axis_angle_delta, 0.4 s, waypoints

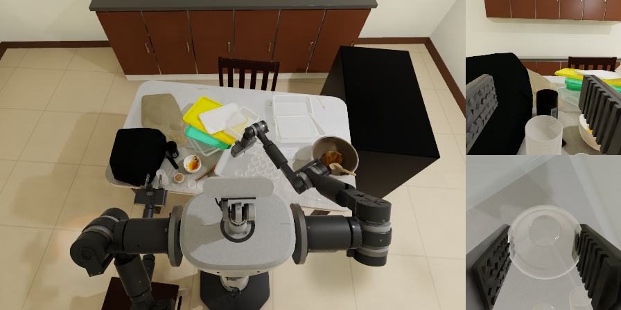R 589 -40 57, 17 12 -98, 59 -81 0, 40. L 373 397 199, 99 -7 12, -7 -100 0, 56. Camera -179 15 1399, 49 -1 -87, -2 -100 0

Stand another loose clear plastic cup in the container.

right position: 0.0 -0.2 -1.3; rotation: -0.69 0.49 0.54 0.4; gripper: 3.8
left position: 0.0 0.0 0.0; rotation: 0.39 0.92 0.03 0.1; gripper: 5.6
